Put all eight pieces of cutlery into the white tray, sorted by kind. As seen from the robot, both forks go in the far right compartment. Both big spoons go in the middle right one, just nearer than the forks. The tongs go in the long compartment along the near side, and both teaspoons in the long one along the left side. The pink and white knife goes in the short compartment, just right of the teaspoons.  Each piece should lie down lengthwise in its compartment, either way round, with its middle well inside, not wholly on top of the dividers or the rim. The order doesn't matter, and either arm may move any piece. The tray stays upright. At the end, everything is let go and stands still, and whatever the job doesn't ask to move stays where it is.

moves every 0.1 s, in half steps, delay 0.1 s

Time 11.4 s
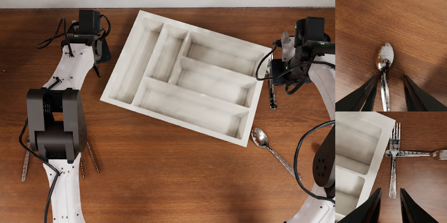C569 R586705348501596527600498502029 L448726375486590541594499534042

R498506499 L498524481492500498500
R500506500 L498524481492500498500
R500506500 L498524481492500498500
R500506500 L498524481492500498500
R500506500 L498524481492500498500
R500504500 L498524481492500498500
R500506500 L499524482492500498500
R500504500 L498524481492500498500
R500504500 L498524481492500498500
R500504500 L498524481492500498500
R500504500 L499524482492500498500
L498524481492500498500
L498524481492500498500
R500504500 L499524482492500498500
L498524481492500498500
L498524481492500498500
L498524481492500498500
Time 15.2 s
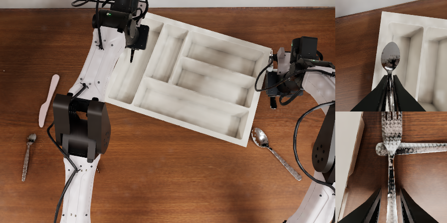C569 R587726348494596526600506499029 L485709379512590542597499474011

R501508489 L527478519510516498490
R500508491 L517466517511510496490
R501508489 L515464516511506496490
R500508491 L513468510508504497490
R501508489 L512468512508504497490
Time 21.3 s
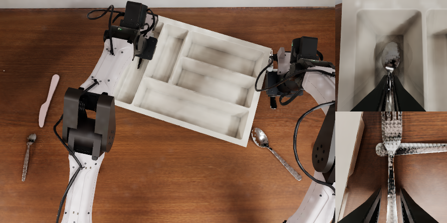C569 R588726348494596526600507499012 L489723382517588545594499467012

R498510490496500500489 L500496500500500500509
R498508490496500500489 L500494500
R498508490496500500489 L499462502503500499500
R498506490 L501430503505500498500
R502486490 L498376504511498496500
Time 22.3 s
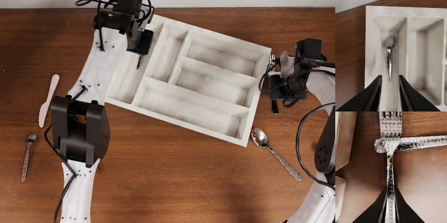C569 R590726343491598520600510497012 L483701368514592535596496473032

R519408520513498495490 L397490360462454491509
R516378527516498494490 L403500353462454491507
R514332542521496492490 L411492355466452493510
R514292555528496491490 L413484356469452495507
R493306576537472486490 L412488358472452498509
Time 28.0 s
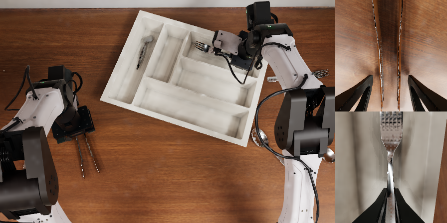C569 R558721373484594531531475592012 L444726310505599491594499534057

R503520495
R502518496
R502516496
R502516496
R502516496
R501516498
R499514497
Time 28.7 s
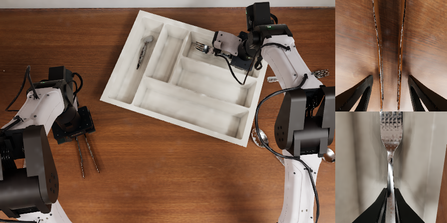C569 R558722372484594530531476592012 L444726310505599491594499535057

R499510497
hold
hold
hold
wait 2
R502498501500500500514 L500502500500502500460
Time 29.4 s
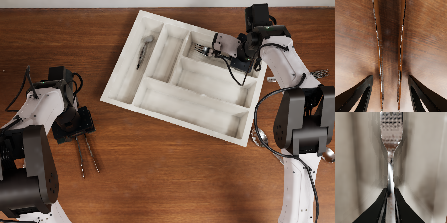C569 R558724372484594529531477592012 L444726310505599491594499535057

R502498501500500500513 L500502500500502500460
R499496502500500500510 L503500499501502498464
R499494502 L504500500499502497482
R499464502 L505500498499502497486
R501434503 L504502500499502497486
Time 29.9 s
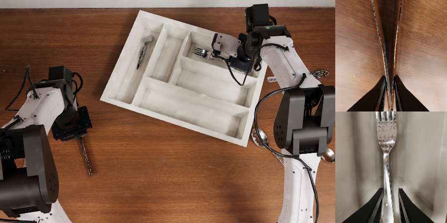C569 R558724371484595527531479593024 L443726310503599490594500535015

R510398511501516503500 L504500500499500497486
R520374518503532503500 L504496500
R534392513500556504500 L504470500
R548422511497574505500 L504442502
R563450503494586504500 L511398510504498500490
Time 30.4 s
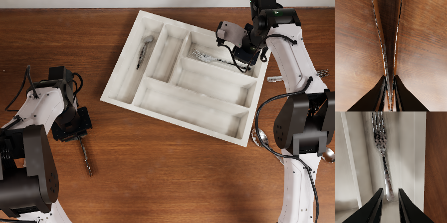C569 R559710369486596522547487587024 L444725307504599485594501535015

R572456502494592504500 L517362530513496501490
R572462502495594502506 L561364550521480503490
R570464502497596501506 L605382564526466505490
R568472501498596499500 L643422558521452503490
R568478496498598499500 L654446547515440500490
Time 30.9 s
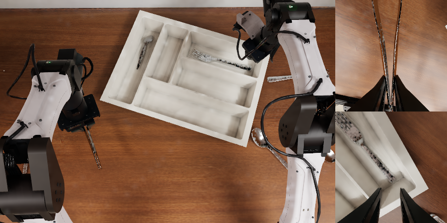C569 R570707366496598519585494552029 L457708312504599487591502542015

R572476498501598498500 L653462545511434501490
R572478498502598496500 L652476542506430501490
R572478496504598495505 L653480540504428500490
R572484498504598495505 L651478539504428500490
R572488492505598494500 L653476540505430498490
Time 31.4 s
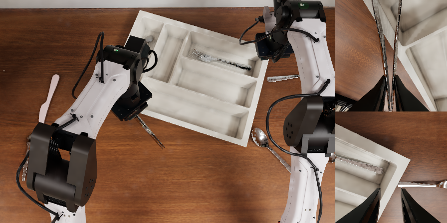C569 R581705364506599515600494498034 L490707320505599491571503570015

R573490494508598493500 L653476540505430498490
R574492492510598492500 L640482536505434498490
R573496490509598491500 L626486532505440498490
R573500485510598489505 L595494524505450498490
R573502485512598488505 L572500520506460496490
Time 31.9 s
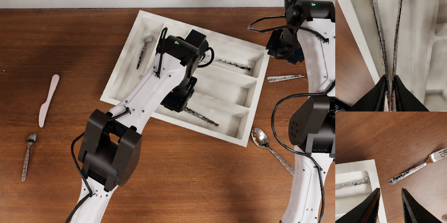C569 R591705362516598512583493445036 L517709327506600494543503590015

R574508484515598487500 L541492512503474497490
R575514482513598486500 L521482507503484497490
R571516480513592486500 L514474504506492496490
R567516483516584485500 L512470503506494496490
R557532482511568485500 L510472502506496496490
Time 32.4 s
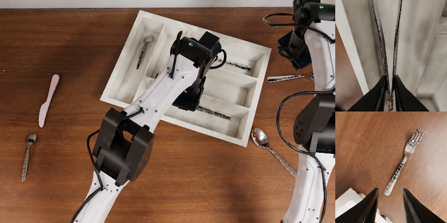C569 R601708360525596509543497410038 L521712328506600494533504594015

R548540482509556486500 L512472503506498496490
R539522487508538488500 L510472502506500496490
R529508489504524491500 L510474502506500496490
R527494490502516490500 L504478502
R525488494502512490500 L501480503
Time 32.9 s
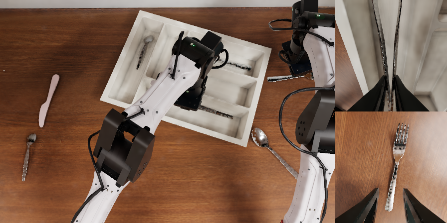C569 R604714358529596506523499403038 L522711328507600495533503595015

R524488496502510492500 L501480503
R522488495502508492500 L501482503
R520490496501506494500 L499484502
R514490498501504494500 L499490502
R507490499
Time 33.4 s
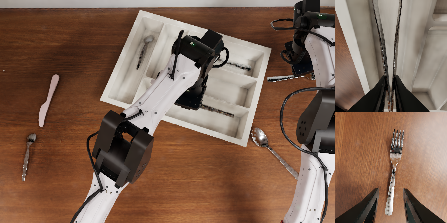C569 R607714358532595505519499402038 L522708329508600497532500595015

R502492501
R499494502 L498504499
R497494501 L498504499
R498494504
R497494501
R498494504 L498504499
R497494503 L498504499
R498494504 L498504499
R498494504
R498494504
R498494504
R498494504
R498494504
R498494504
R498496504
R498496504
R503496499502510501500 L496528498
R508498497502520501500 L496550500497502501490
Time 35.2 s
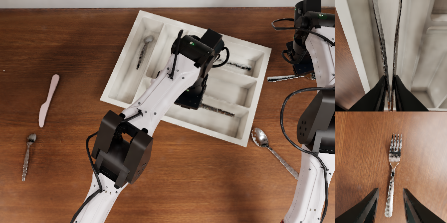C569 R607713358533594505518499402038 L522709329508600497532501595015

R507526499502520501500 L494566499
R507562499500514500500 L493572501
R506592492493508501500 L492566498
R504610478486506502500 L493556497
R503606475484504501500 L496542498
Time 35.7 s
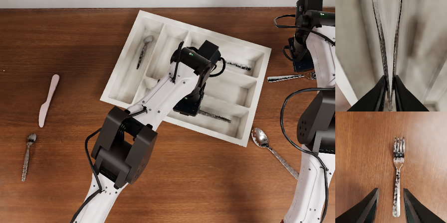C569 R608713361534594510512506401038 L522720328508600497533500595015

R503604470483504503500 L496536498
R503592470483504503500 L496528498
R503580470484504501500 L496526498497502503490
R504572473484502501500 L496524500497502503490
R504568473484502501500 L496524500
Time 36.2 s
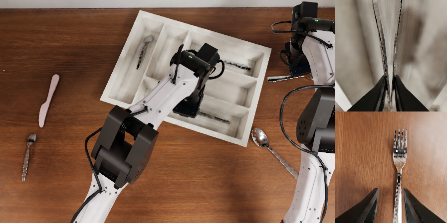C569 R608719361534594509511506401038 L522722328508600497533500595015

R504566473484502501500 L496524500
R504566473484502501500 L496524500
R504566473484502501500 L496524498
R503558475486502502500 L496524498
R503532484491502500500 L496518498
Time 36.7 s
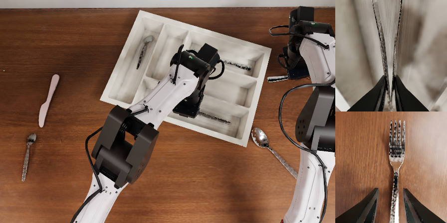C569 R608726358533594503511500401038 L522723328508600496533501594015

R504508495 L496510498
R504506495
R504506495
R504508495
R504506495
R502506496
R502506496
R502506496
R502506496
R502506496
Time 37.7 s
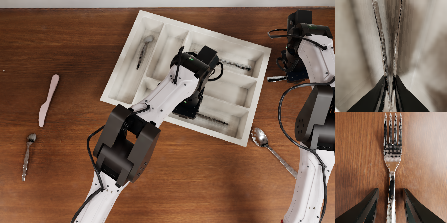C569 R608726358534594503510500401038 L522725328507600495534502594015

R502506496499500502462 L502496501500500500528
R502506496499500502462 L502496501500500500528
R498506495497500501486 L501496503500500500520
R495506496497500501491 L502498505
R495506496497500501491 L502498505
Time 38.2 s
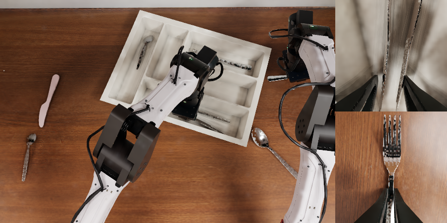C569 R609726358534594504510500400010 L522725327507600494534503594041

R495506496497500501491 L504498506
R495506496 L504496506
R496506498 L504496506
R496504498 L504466506
R496502498 L504436506
R496472498502498501491 L505388509
R496440498 L507354514506502496500
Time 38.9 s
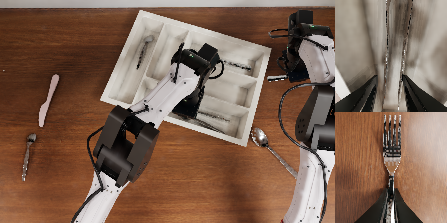C569 R609726358534594504510500400010 L521718326505599491534506594041

R496386498504498500491 L463366503511518494500
R497332512513498500491 L422398492517536492500
R485312546526478501491 L367444467514554498500
R471318557529458505491 L348458462519566498500
R451358548518434508491 L342468455520576500500
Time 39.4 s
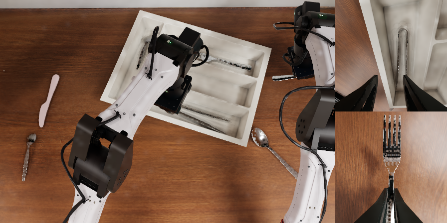C569 R608713354532595496514491401010 L503702323508600496550500587041

R435384545512420512491 L343478454519580502500
R425402542509410513491 L344486452518584504500
R416408543511404514491 L343488454517586506500
R416408543514400513491 L346488453519588507500
R418408539514400513491 L347490455519590507500
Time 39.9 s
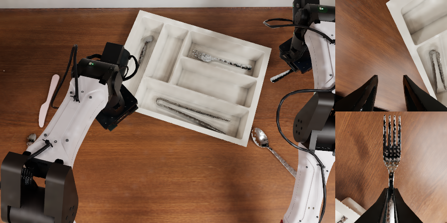C569 R599710358522597503559489420010 L469701313508600502581492558041

R417412532512400512491 L347490454518590508500
R414418533510400511491 L351492455518592508500
R413418535515398511491 L353494456518592508500
R413418539521398512491 L355494455518594508500
R414424537521398512491 L359498457518596508500
